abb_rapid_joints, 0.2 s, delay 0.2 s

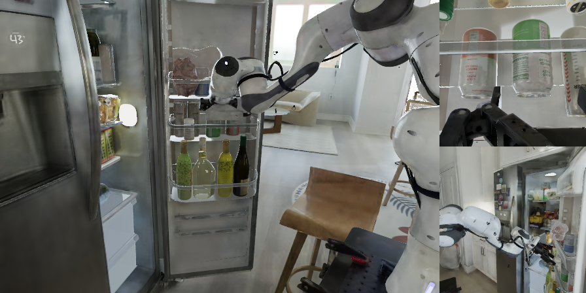R joints 125 -42 -133 -93 -107 137 97, 771 -306 1025, 56 -61 -56, 73 68 -1, 84. Camera 76 626 1242, 56 -77 -30, -80 -59 3
MoveAbsJ [124.6,-41.7,-132.7,-93.5,-107.1,137.4,97.2], vmax, fine, tool0;
g_MoveTo 83.8;

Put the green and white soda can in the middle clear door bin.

MoveAbsJ [124.2,-41.9,-132.2,-93.2,-106.5,137.6,96.6], vmax, fine, tool0;
g_MoveTo 84.1;
